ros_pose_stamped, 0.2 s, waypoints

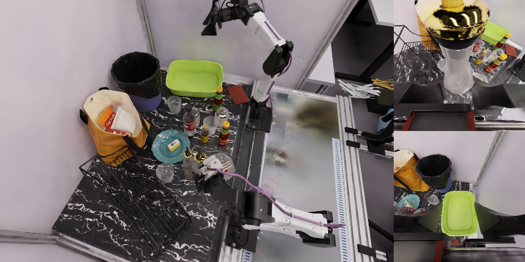R 378 -472 404, 95 18 -26, 18 -98 -1, 86. L 203 211 291, 74 -63 -23, -64 -77 4, 52. Camera 142 451 972, 15 -49 -86, -96 -28 0
right_pose: {position: {x: 0.3782, y: -0.4717, z: 0.4037}, orientation: {x: -0.792, y: -0.069, z: -0.603, w: 0.059}}
right_gripper: {position: 0.0864}
left_pose: {position: {x: 0.2029, y: 0.2106, z: 0.2909}, orientation: {x: 0.741, y: -0.254, z: 0.578, w: 0.227}}
left_gripper: {position: 0.0518}

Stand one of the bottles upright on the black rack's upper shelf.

right_pose: {position: {x: 0.3781, y: -0.4716, z: 0.4037}, orientation: {x: -0.792, y: -0.069, z: -0.603, w: 0.059}}
left_pose: {position: {x: 0.2039, y: 0.2108, z: 0.2967}, orientation: {x: 0.735, y: -0.259, z: 0.587, w: 0.220}}
left_gripper: {position: 0.0116}
